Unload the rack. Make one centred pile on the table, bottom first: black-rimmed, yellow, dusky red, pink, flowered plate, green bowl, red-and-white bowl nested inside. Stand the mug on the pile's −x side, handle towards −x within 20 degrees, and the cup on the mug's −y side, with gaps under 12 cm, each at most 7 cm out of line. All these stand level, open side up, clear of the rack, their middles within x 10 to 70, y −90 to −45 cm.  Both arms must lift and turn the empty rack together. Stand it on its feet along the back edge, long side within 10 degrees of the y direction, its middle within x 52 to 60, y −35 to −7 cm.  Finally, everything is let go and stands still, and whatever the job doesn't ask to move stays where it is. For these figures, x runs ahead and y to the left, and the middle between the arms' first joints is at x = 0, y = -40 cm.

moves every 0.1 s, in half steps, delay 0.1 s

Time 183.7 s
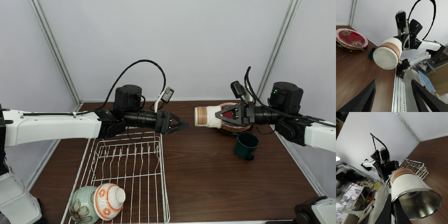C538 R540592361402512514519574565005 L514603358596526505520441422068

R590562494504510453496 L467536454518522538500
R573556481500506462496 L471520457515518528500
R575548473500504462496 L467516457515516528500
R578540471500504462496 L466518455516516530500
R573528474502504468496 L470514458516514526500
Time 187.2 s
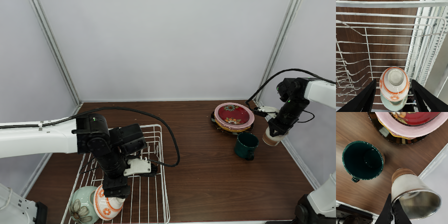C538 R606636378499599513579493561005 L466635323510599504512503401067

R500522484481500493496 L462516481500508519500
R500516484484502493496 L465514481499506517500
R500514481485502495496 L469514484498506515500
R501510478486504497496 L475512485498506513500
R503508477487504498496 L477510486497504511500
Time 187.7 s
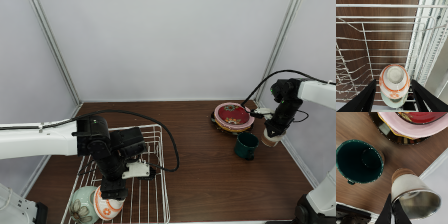C538 R606638378503599510578491562005 L464636323506600505510505401067

R503508477487504498496 L476510484497504511500
R501508478488504500496 L476510484497504511500
R501508478488504500496 L478510487496504509500
R501506486491504501496 L486504492497502507500
R501504490494504501496 L493500497
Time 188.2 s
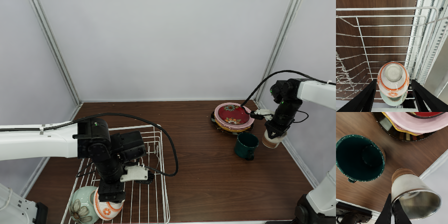C538 R606639376503600506578494562005 L462637321501600504508504400067

R500502496
hold
hold
hold
hold
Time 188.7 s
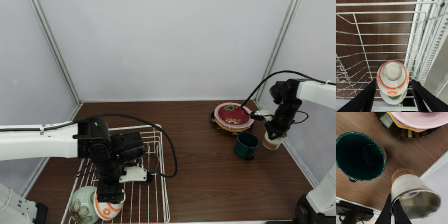C538 R606639376503600505579494561005 L461637321501600504508504400067

R499504503 L503504501
R499510503500498500496 L503510501
R499524503498496501496 L502526503
R501538502496494500496 L502538503
R500538500496494500496 L505534504
R500542500498494501496 L511530507
R500542496498492501496 L514526508
R501542495498492501496 L514528508
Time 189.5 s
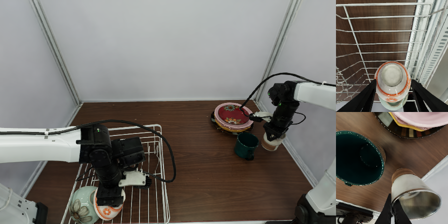C538 R606643377503600504579495562005 L460642320500600503508503400067

R500540496497492502496 L510530505
R500534496497492502496 L510522505
R501534495498492501496 L510522505
R500534493498492501496 L509520506
R502534492497494499496 L509522506499498498500
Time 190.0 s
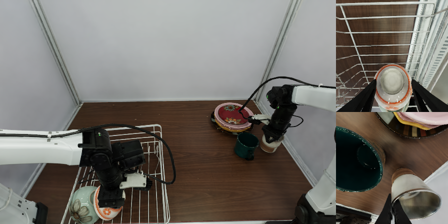C538 R606646377503600503578495563005 L460645320501600504508504400067

R500530493497494499496 L506520506
R500528493498494501496 L508516505
R499526491497494502496 L508514505
R501524490497494502496 L505514504
R501520490497494502496 L505514504
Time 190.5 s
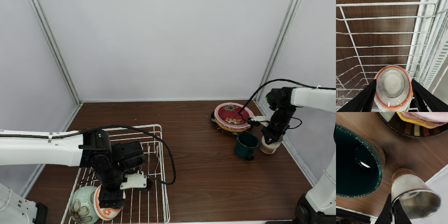C538 R606648377503600503577495563005 L460645320501600504507504400067

R501520490498494501496 L505514504
R501520490 L505512504
R501520490 L504508502
R502514492 L503504501
R501506497
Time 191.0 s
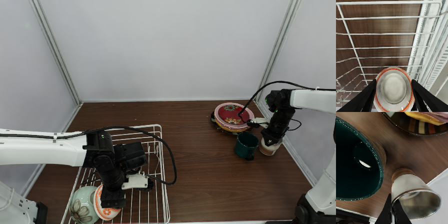C538 R606650376503600502576496565005 L461647321501600504508504400067

hold
hold
hold
hold
hold
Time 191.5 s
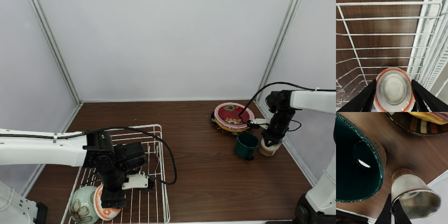C538 R606651376503600503576496565005 L461647321501600504508504400067

R501500497498502501514 L499498498498500501460
R501500497497502499514 L500498500498500501460
R501496497497502499512 L500496500498500501460
R499492498 L502492499498500501460
R499480498 L503480498498500501460
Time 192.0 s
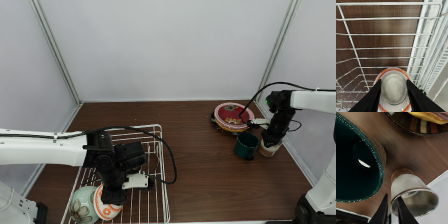C538 R607651376503600503576496565017 L461647321501600504509503400048

R498468501 L504466500498500501460
R494446501502500499500 L507440500
R490428503506500499500 L507418500
R471414499513498494515 L507398500
R454402493519498493515 L501392497
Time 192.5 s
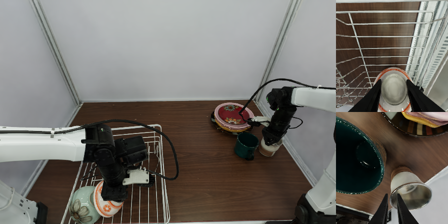C538 R606646376503600503576496565021 L463639322502600504509504400048

R427396484531496490510 L499396494494494494490
R412394479539496488500 L499406491488490491490
R416408474542500488500 L506426491482484485490
R427428465538504489500 L515438493480480482490
R445450463530508488500 L523448495478478479490
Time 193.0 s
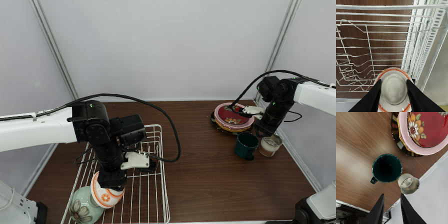C538 R588628372505597526568478570031 L465625323508600499513498401048

R449454466533508489500 L536452497475478475490
R450450467536508490500 L547454500474476473490
R452446468538506493500 L550456502474476473490
R455440472542506496500 L560456506471476471490
R458440469544508495500 L569452509469474468490
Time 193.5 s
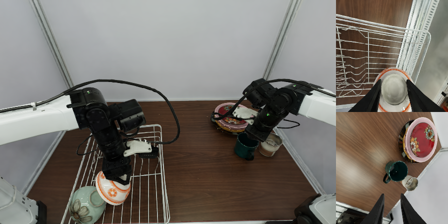C538 R575620364507590543563463568031 L470621324519597488525483405048

R467448476539508495500 L567454511472476470490
R464446475542506496500 L578452516470476467490
R468444475545506496500 L585450521468474463490
R480450482540508497500 L575452520473478467490
R475446478544504499500 L582452527471476464490
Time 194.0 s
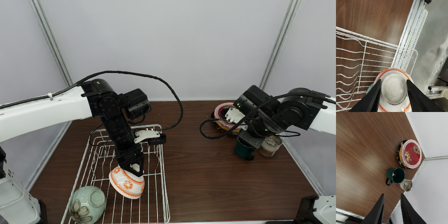C538 R563612357504579561557448564031 L481618329533591476536464414048

R474442481547504500500 L589450530468476463490
R483450487539504499500 L578450525472480466490
R473448483543500502500 L585452535469480465490
R474444488547500504500 L586452537465478463490
R478448490543502505500 L577450530471482464490
